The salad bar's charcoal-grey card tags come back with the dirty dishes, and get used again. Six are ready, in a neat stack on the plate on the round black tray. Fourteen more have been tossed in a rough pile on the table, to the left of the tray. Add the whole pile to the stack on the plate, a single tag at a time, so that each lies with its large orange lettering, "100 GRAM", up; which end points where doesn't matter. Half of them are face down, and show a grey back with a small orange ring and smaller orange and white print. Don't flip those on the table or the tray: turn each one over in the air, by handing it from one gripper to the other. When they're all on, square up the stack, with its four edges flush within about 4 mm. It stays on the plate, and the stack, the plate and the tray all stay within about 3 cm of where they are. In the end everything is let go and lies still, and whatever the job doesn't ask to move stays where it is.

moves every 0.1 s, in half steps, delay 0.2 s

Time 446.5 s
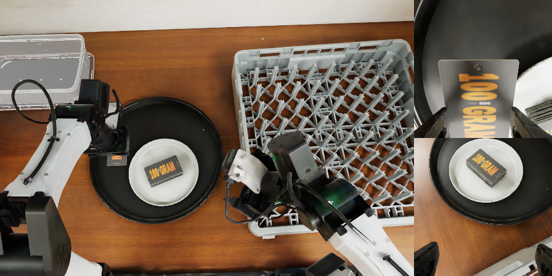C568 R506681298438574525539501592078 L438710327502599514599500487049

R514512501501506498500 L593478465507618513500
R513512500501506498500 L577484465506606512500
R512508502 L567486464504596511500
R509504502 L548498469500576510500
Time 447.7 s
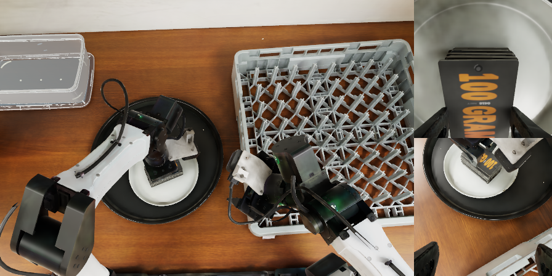C568 R508683298439574528542500591078 L463718316501600500541499409049

L497496497
L497494497
L497492497
L497492497
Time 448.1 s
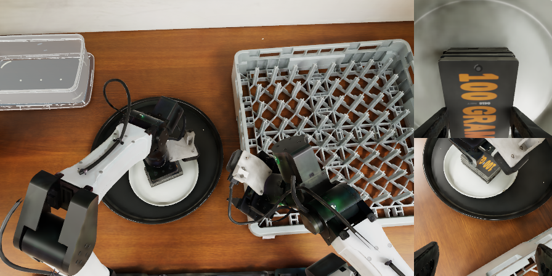C568 R508683298439574528542500591078 L463718316500600499540499408049

L497492497
L498492499
L498494499
L500494500
L500494500
L500494500
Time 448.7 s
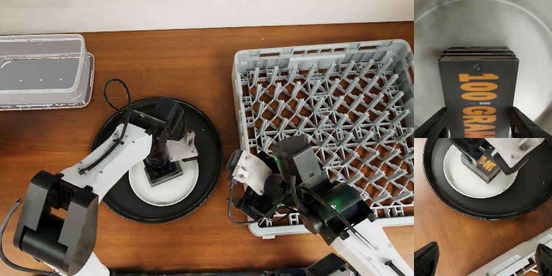C568 R508683298439574528542500591078 L462718316499600499540499408049

L500494500
L500494503
L500496503
hold
hold
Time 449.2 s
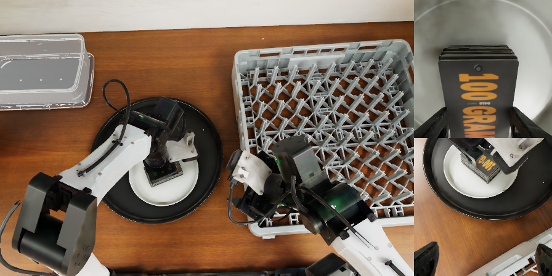C568 R508683298439574528542500591078 L462718316500600499540500408049

L500498503500500500535
L500498503500500500535
L497506495497500500517
L493516487493500502500
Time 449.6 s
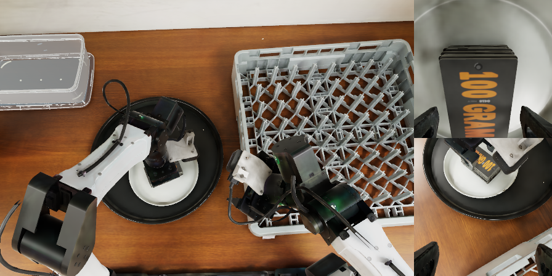C568 R508683298439574528542500591078 L462718316500600499540500408083

L493526487493500502500
L493534489
L495536493
L497538497497500500500
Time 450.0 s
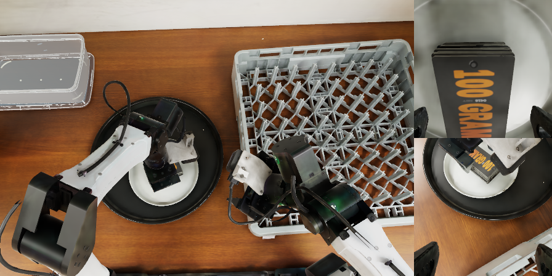C568 R508683298439574528542500591078 L462719314499600498540498408083

L498540499
L497540497496500502500
L497534500
L497530500497500500500
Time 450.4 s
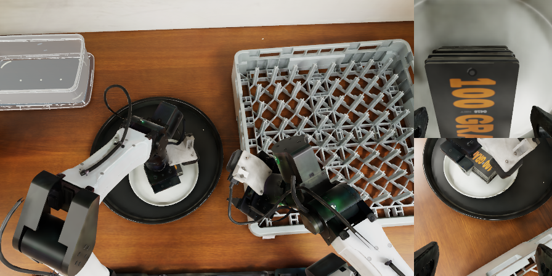C568 R508683298439574528542500591078 L462722315500600500540500408083

L497526500
L497524497
L497522497
L497522497
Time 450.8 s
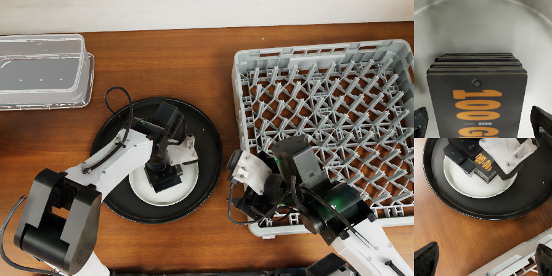C568 R508683298439574528542500591078 L463723316500600501540501408083

L497522497
L497522497
L497522497
L497518497
L500510497
L500504497
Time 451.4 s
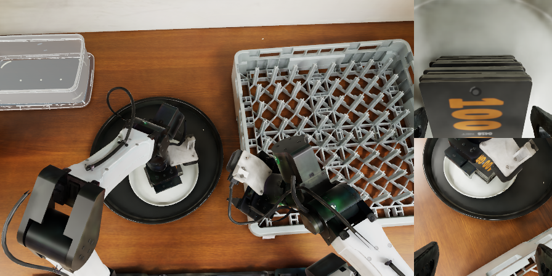C568 R508683298439574528542500591078 L462725316500600499539499408083

hold
hold
L500504500500498500473
L500506500500500500473
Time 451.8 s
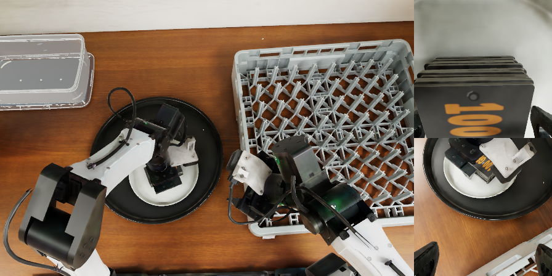C568 R508683298439574528542500591078 L462726315500600499539499408083

L498504499500500500472
L498502499500500500484
L500500497500500500492
L500500497500500500492
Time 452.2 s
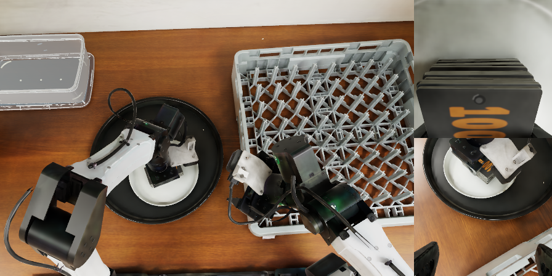C568 R508683298439574528542500591078 L462726316500600499539500408049

L500500497500500500492
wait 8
L500500497500500500514
L500500497500498500508
L500498497500500500509
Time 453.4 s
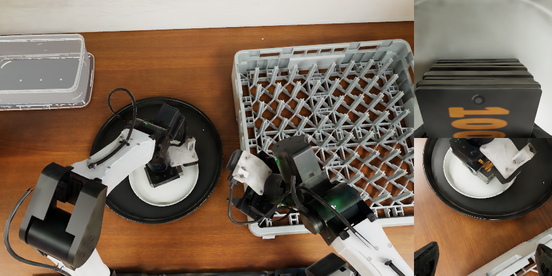C568 R508683298439574528542500591078 L462726316500600499539500408053

L498496499
L500488497501498498509
L500480500505498497507
L502452501515500494521
